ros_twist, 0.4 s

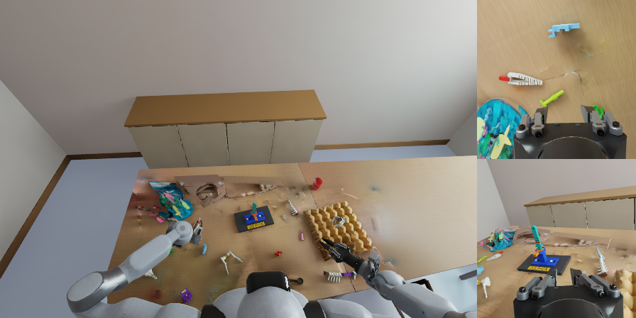R 347 -338 214, 74 59 -32, 57 -80 -17, 23. L 432 361 100, 28 22 -94, -92 35 -19, 53. Camera -54 53 1290, 66 -1 -75, -4 -100 -2

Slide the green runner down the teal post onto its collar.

right_twist: {linear: {x: -0.001, y: 0.001, z: -0.001}, angular: {x: 0.00, y: 0.00, z: 0.00}}
right_gripper: {position: 0.023}
left_twist: {linear: {x: -0.036, y: 0.099, z: -0.021}, angular: {x: -0.05, y: 0.27, z: 0.64}}
left_gripper: {position: 0.054}
